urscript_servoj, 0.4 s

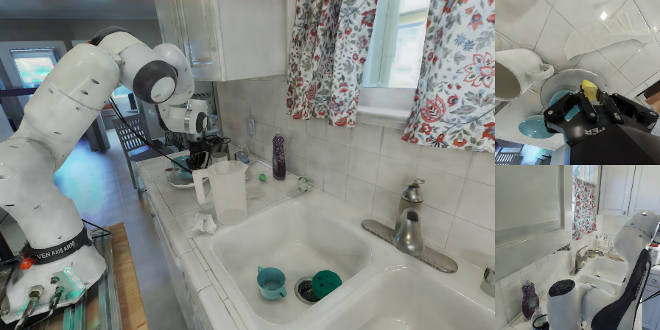R joints -14 46 52 -110 -36 133 -70, 488 366 71, -13 13 -98, -81 -58 3, 30. Camera 171 -684 532, 46 80 -39, 85 -52 -8
servoj([-0.2498, 0.8106, 0.9037, -1.9115, -0.6281, 2.3280, -1.2205])
rq_move(167)

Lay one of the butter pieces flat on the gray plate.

servoj([-0.1585, 0.8415, 0.8168, -1.8938, -0.6586, 2.4187, -1.1449])
rq_move(168)
